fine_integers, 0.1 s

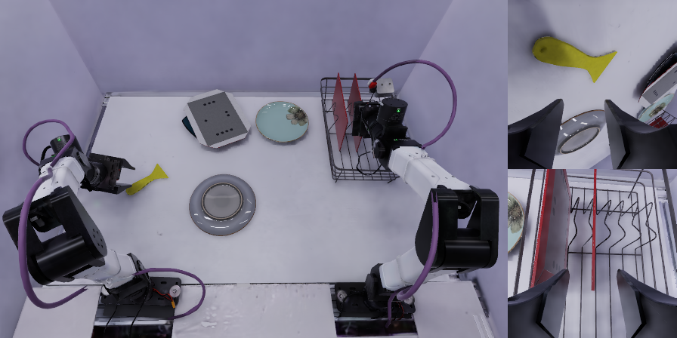R 469 -309 177, 91 -4 -41, 2 -99 13, 50. L 302 394 90, 48 -8 -87, 86 -15 49, 44. Camera -129 14 855, 52 1 -85, 3 -100 1
46869,-30916,17652,25594,1294,16435,5006,30213,39385,8977,20780,17502,4547,4396

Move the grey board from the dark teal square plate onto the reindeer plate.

44389,-30816,19008,25625,1282,16396,4970,30204,39384,8973,20785,17510,4524,4432
